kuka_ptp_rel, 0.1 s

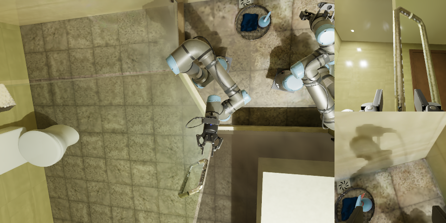R joints -43 -54 -109 -85 71 43, 374 -173 616, 50 2 -87, 0 -100 -2, 88. L joints 141 -68 -114 45 57 -27, -422 165 961, -80 -13 59, -16 99 0, 44. Camera 22 175 2000, -26 22 -94, 20 -94 -27

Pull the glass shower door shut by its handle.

L: PTP_REL {A1 0.66, A2 0.28, A3 -0.81, A4 1.55, A5 0.04, A6 -0.88}
L: GRIP(84.0)
